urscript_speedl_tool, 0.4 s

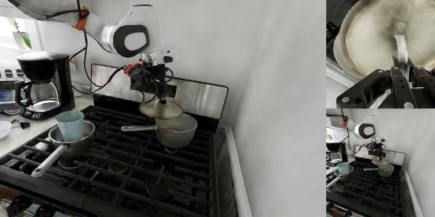R 23 264 623, 27 95 17, -58 2 81, 13. Camera 486, 5 43 90, 99 -11 0

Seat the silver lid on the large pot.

speedl(in_tool([-0.038, -0.076, 0.076, 0.01, 0.01, 0.04]), a=5)
rq_move(254)
